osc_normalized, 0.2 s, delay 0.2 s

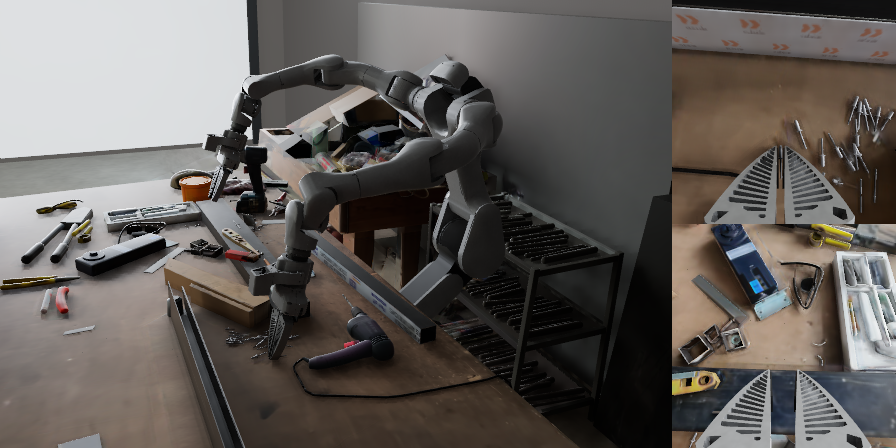R 620 -502 134, 39 3 -92, 8 -100 0, 30. L 650 385 18, 25 2 -97, 9 -100 0, 6. Camera 977 1679 822, -33 -88 -34, -94 35 0

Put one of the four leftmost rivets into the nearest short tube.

[0.000, 0.000, 0.000, 0.000, 0.000, 0.000, 0.49, 0.002, 0.001, 0.097, 0.000, 0.000, 0.004, 0.99]
